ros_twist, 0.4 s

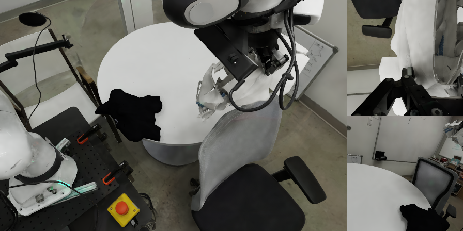R 551 -294 561, 39 -7 -92, 21 98 1, 44. Camera 155 -453 937, 34 41 -85, 76 -65 0

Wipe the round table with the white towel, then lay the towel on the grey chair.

twist: {linear: {x: -0.092, y: -0.271, z: -0.027}, angular: {x: -0.03, y: -0.18, z: -0.18}}
gripper: {position: 0.007}
